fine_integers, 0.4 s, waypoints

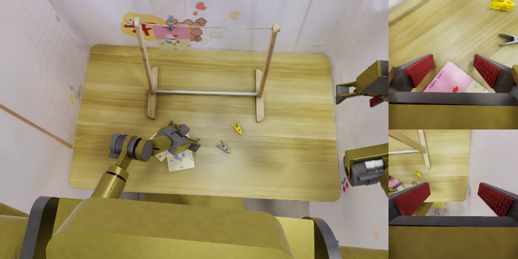R 419 -423 357, 2 1 -100, 0 -100 -1, 83. L 380 34 26, 40 -31 -86, -60 -80 1, 73. Camera 66 -11 1170, 28 2 -96, 9 -100 0
41904,-42261,35707,-31350,16,-236,8300,37968,3439,2646,27289,-9056,7364,7308

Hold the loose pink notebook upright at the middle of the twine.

41748,-42360,35558,-31360,19,-227,8300,38028,3559,1769,27319,-9079,7346,7498
